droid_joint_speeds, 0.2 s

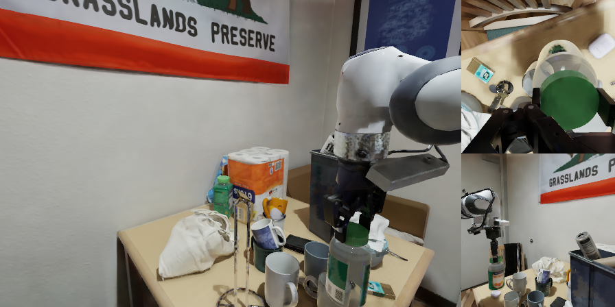R joints 1 -15 16 -135 -2 119 35, 436 119 273, -1 -11 -99, 31 94 -10, 60. Camera 268 577 526, 77 -61 -20, -62 -78 1

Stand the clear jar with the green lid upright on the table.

[-0.02, 0.22, 0.05, -0.16, -0.06, 0.35, 0.11, 0.78]
